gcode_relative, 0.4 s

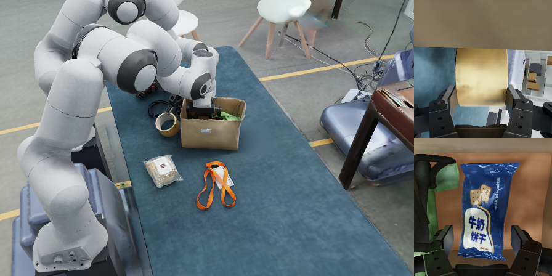R 499 108 48, 0 0 -100, -93 37 0, 60. L 385 197 61, -72 -56 -41, -33 -25 91, 49. Camera 207 -906 1020, 20 68 -70, 96 -29 0

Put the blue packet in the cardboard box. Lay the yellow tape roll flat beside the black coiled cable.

T1 G91 G1 X0.9 Y-0.6 Z49.4 A0.0 B0.0 C0.0 S59.9
T2 G91 G1 X3.5 Y3.3 Z0.5 A-0.4 B0.2 C0.0 S84.7
